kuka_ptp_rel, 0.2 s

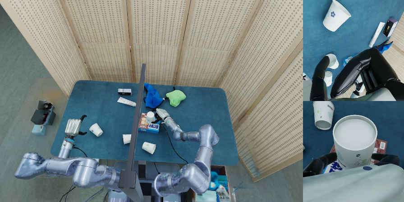R joints 57 -91 14 -77 -43 37 0, 470 -17 105, -17 75 -64, 98 21 0, 60, tips 1 91 123, -7 140 145, -19 81 100, -37 87 95, -48 85 69. L joints -7 -64 -1 -94 87 90 5, 327 416 221, 51 -40 -76, 85 7 52, 95, tips 3 75 136, 11 156 145, 23 81 93, 34 84 74, 48 88 61. Camera -136 -42 1262, 55 3 -83, 7 -100 1

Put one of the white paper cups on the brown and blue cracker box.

R: PTP_REL {A1 -0.23, A2 -1.53, A3 0.13, A4 1.79, A5 -0.96, A6 -0.11, A7 0.52}
R: GRIP(58.4)
